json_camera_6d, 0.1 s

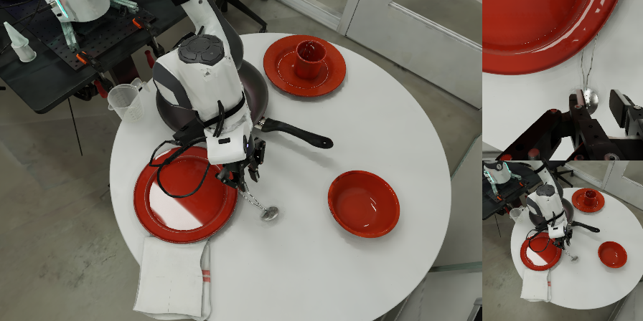R 19 50 710, 23 64 73, 69 -64 34, 32. Camera 741, 1 -46 -89
{"arm": {"position": [0.019, 0.050, 0.710], "rotation": [-0.685, -0.426, 0.590, 0.691, -0.636, 0.343], "gripper": 0.032}}

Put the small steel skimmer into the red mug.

{"arm": {"position": [0.020, 0.057, 0.721], "rotation": [-0.694, -0.418, 0.586, 0.680, -0.649, 0.342], "gripper": 0.032}}
